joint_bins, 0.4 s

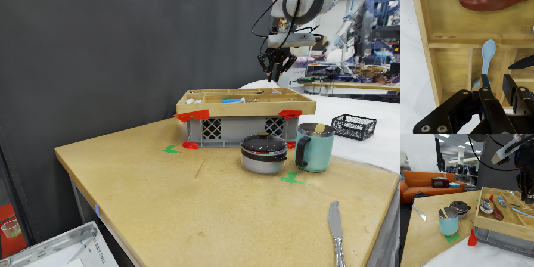R joints -19 26 -2 -107 -19 149 47, 654 -266 212, 20 -26 -94, 81 59 1, 24. Camera 323 564 304, 61 -72 -34, -77 -64 -4

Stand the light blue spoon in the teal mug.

126 128 131 128 126 128 130 66
